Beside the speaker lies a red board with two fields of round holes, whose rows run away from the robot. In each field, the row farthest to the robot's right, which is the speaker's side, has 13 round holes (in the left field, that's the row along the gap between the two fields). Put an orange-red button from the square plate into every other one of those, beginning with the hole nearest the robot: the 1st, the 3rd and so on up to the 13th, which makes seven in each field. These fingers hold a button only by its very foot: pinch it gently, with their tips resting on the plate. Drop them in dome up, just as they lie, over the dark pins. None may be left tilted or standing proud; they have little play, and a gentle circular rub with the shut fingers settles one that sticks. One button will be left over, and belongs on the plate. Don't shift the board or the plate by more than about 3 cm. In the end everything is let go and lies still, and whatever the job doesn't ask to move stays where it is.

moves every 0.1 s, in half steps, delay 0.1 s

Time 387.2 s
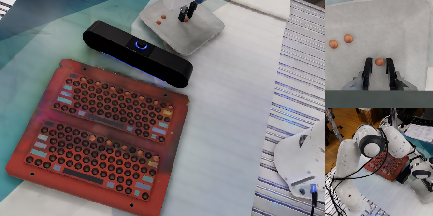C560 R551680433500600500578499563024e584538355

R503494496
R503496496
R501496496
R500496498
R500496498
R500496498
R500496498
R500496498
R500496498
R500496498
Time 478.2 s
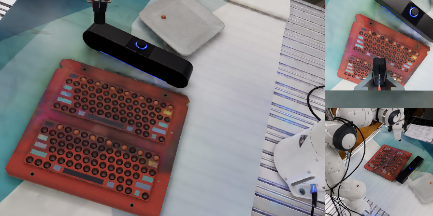C560 R491619362500600500598500519000e600521325

R495498503
hold
R500500502500500500540
R500500500498500500540
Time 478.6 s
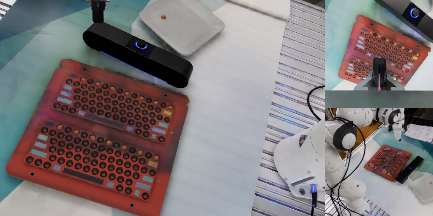C560 R491619362500600500598500519012e600521325

R500500500498500500528
R500500500498500500508
hold
hold
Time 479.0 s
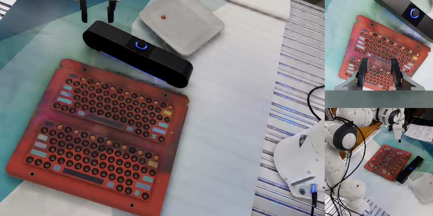C560 R491619363500600501598500518039e599521325

hold
hold
hold
hold
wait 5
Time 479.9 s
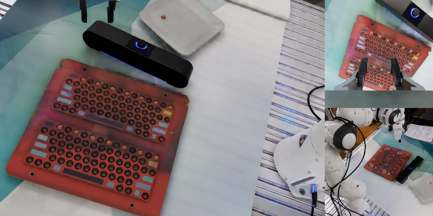C560 R491619362500600500598500518039e599521325

hold
hold
hold
hold
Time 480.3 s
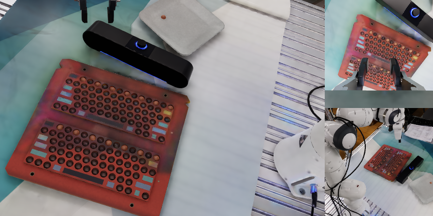C560 R491619362500600500598500519039e599521325

hold
hold
hold
hold
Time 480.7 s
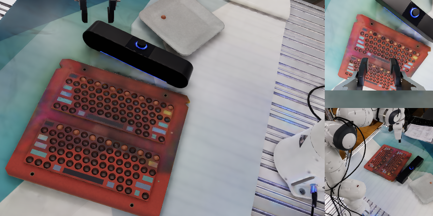C560 R491619362500600500598500519039e599521325

hold
hold
hold
hold
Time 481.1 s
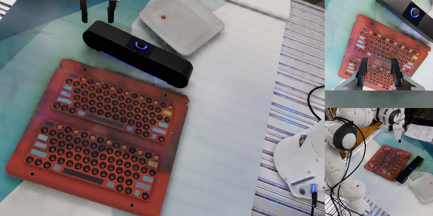C560 R491619362500600500598500519039e599521325

done
